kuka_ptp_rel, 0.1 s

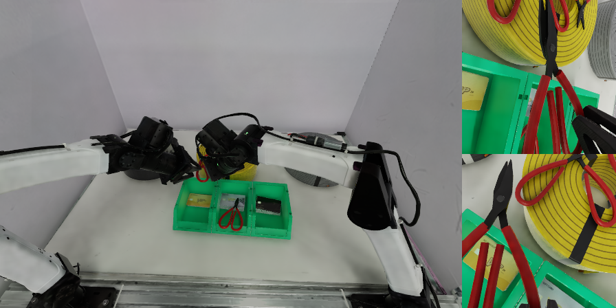R joints 61 127 120 -50 22 24, 328 53 174, 57 26 -78, 48 -87 6, 9. L joints -38 83 61 -22 9 -63, 305 126 185, 45 -56 -70, 17 -71 68, 31. Camera -170 7 662, 76 1 -65, 2 -100 1

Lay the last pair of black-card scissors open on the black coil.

R: GRIP(0.0)
L: PTP_REL {A1 0.04, A2 0.57, A3 0.19, A4 -0.18, A5 0.16, A6 -0.02}
L: GRIP(30.6)
